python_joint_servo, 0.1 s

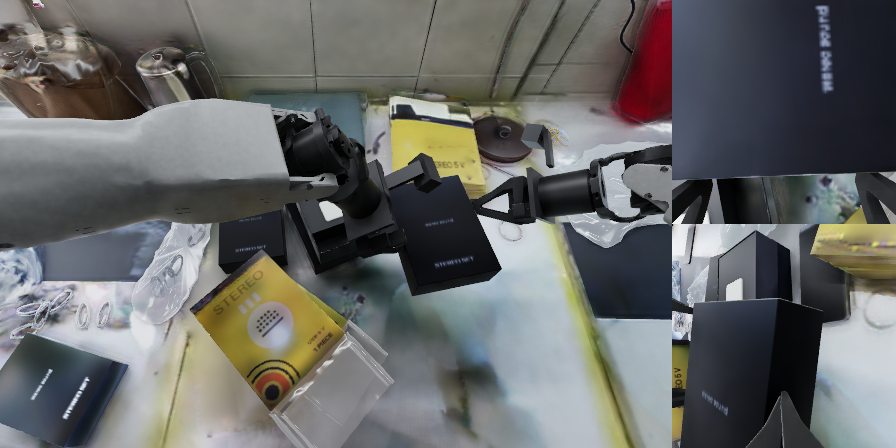R joints -56 -71 89 89 -101 -35 26, 544 -320 182, 24 73 -64, 27 -68 -68, 0. L joints 63 21 -93 -88 53 47 12, 521 -175 170, 9 -48 -87, -98 -18 0, 89. Camera 254 -105 639, 49 2 -87, 1 -100 -1
right.servo_j([-0.986, -1.233, 1.546, 1.549, -1.755, -0.613, 0.458])
right.gripper.move(0.000)
left.servo_j([1.106, 0.372, -1.626, -1.544, 0.933, 0.826, 0.216])
left.gripper.move(0.089)

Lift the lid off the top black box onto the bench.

right.servo_j([-0.963, -1.298, 1.557, 1.588, -1.764, -0.596, 0.493])
left.servo_j([1.114, 0.305, -1.653, -1.528, 0.954, 0.794, 0.202])
